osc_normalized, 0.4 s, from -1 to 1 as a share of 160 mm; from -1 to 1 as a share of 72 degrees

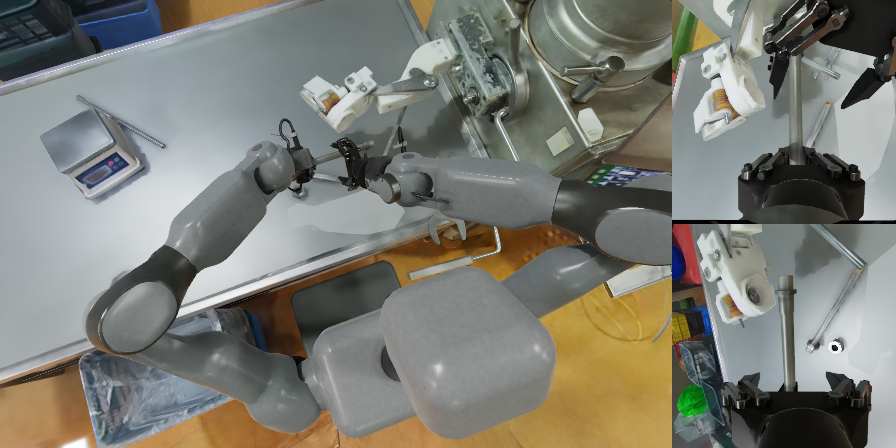R 487 -46 365, 61 28 -74, -77 3 -63, 89. L 520 9 331, 34 -41 -85, -93 0 -38, 19. Camera 115 85 1212, 24 -8 -97, -33 -94 0

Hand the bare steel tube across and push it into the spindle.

[0.005, -0.010, 0.004, -0.010, -0.005, 0.002, -1.00, 0.000, 0.000, 0.000, 0.000, 0.000, 0.000, 1.00]
